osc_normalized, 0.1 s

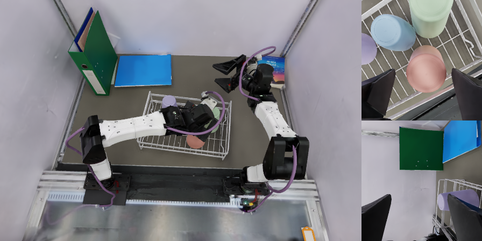R 395 -157 297, 71 69 -14, 1 -20 -98, 86. L 204 -82 185, 56 -36 -75, -57 -82 -4, 86. Camera -191 -28 970, 47 2 -88, 3 -100 0

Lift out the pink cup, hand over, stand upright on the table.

[0.000, 0.000, 0.000, 0.000, 0.000, 0.000, -1.00, 0.001, 0.000, -0.037, -0.002, 0.001, -0.004, -1.00]
